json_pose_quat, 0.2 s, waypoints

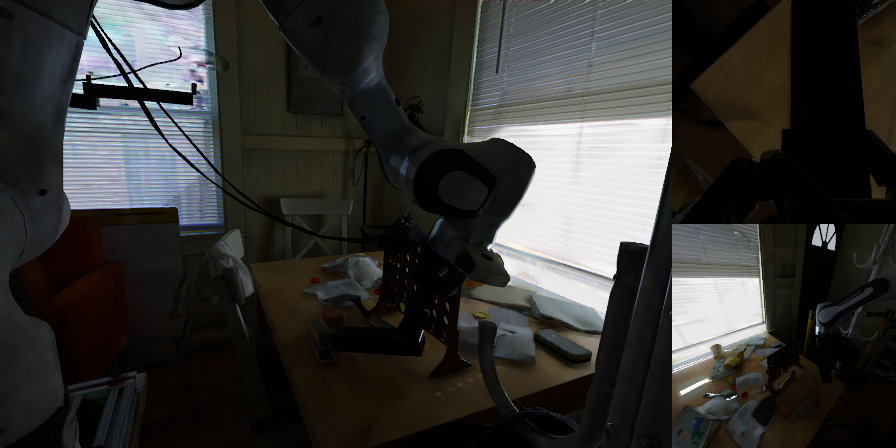R 504 20 124, -30 26 -92, 73 68 -5, 53. Camera 188 -392 430, 41 89 -21, 91 -42 2
{"arm": {"position": [0.504, 0.020, 0.124], "rotation": [0.195, -0.397, -0.895, -0.057], "gripper": 0.053}}

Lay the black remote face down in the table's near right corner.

{"arm": {"position": [0.496, 0.015, 0.091], "rotation": [0.276, -0.287, -0.914, -0.080], "gripper": 0.013}}
